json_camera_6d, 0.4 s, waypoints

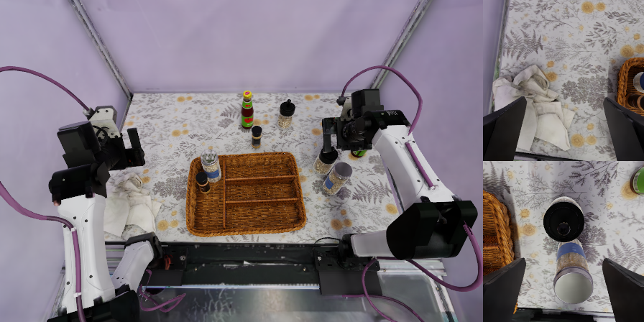R 316 -44 790, -1 2 100, 100 -5 1, 85. L -331 -22 694, -8 -39 92, 99 -10 4, 85. Camera 855, -2 -50 -86
{"right": {"position": [0.316, -0.044, 0.790], "rotation": [-0.051, -0.998, 0.023, 0.999, -0.051, 0.015], "gripper": 0.085}, "left": {"position": [-0.331, -0.022, 0.694], "rotation": [-0.079, -0.916, -0.393, 0.994, -0.103, 0.042], "gripper": 0.085}}

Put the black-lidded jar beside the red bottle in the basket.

{"right": {"position": [0.317, -0.044, 0.792], "rotation": [-0.051, -0.998, 0.024, 0.999, -0.051, 0.014], "gripper": 0.085}, "left": {"position": [-0.332, -0.025, 0.691], "rotation": [-0.076, -0.908, -0.411, 0.994, -0.104, 0.046], "gripper": 0.085}}
